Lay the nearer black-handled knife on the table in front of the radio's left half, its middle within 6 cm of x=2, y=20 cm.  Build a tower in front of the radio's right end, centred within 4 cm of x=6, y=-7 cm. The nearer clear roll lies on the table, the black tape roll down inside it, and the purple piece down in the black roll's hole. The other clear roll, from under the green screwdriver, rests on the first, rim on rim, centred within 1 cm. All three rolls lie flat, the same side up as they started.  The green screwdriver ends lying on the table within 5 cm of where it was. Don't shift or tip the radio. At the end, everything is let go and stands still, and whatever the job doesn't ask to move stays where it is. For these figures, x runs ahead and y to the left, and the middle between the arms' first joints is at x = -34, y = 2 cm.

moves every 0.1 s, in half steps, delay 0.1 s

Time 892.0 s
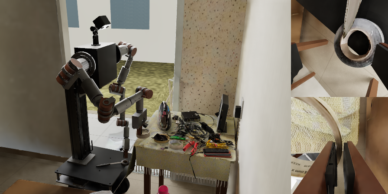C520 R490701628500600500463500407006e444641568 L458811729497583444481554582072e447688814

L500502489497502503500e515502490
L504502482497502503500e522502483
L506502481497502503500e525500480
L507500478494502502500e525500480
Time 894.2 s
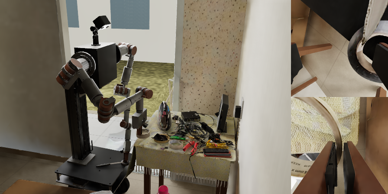C520 R490701628500600500463500407006e444641568 L458813722492580440480557579072e459688806

hold
L500502500
L500504500
L500504500
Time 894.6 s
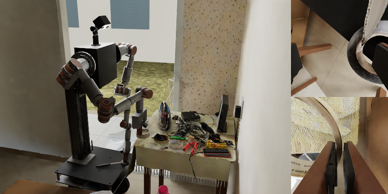C520 R490701628500600500463500407006e444641568 L458814722492580440480557579072e461688805

L501504502
hold
L502502499
L502504499
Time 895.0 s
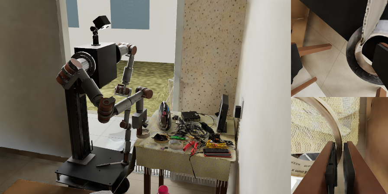C520 R490701628500600500463500407006e444641568 L458814722491580440480557580072e463688804

hold
hold
L501504502
L501504502
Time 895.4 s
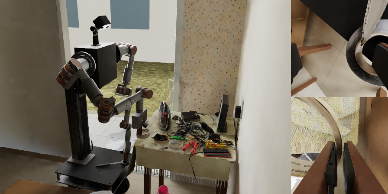C520 R490701628500600500463500407006e444641568 L458815722492580440480557579072e464687802

L502504499
hold
L502502499
L501504502
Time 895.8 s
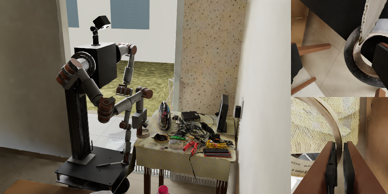C520 R490701628500600500463500407006e444641568 L459815722492580441479557580072e466687800

L501504502
hold
L503502501
L503502501
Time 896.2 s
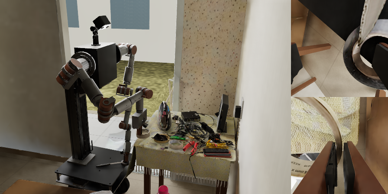C520 R490701628500600500463500407006e444641568 L458816722492580440480557580072e467686798

hold
hold
hold
L501500504
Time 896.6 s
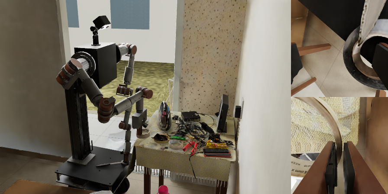C520 R490701628500600500463500407006e444641568 L459816722492580441480557580072e467686798

L499500509500498500500
L499500509500496500500
L497502510500494500500
L497500510
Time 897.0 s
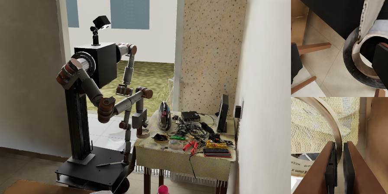C520 R490701628500600500463500407006e444641568 L459816723493580440479558579072e466687801

L497500510500496500500
L498502511
L497500510500496500500
L495500510
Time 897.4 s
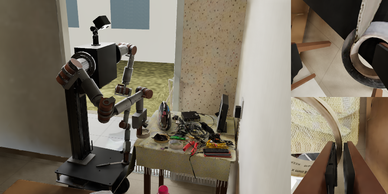C520 R490701628500600500463500407006e444641568 L459815725495579439477558578072e463688804

L495502510501496502500
L495502510
L495500510500496500500
L495500510
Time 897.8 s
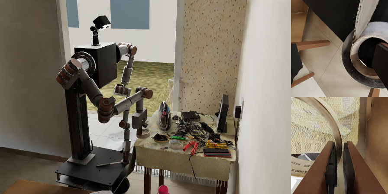C520 R490701628500600500463500407006e444641568 L458815727496579439475558577072e460688807

L495502510501496502500
L495502508
L495500508500496500500
L493500511
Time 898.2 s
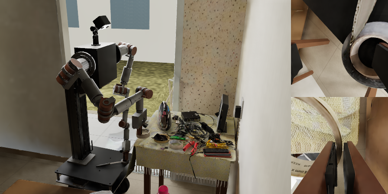C520 R490701628500600500463500407006e444641568 L458815728498579439473558577072e457688809

L493502511500496500500
L495502508
L495500508
L496500506500498500500
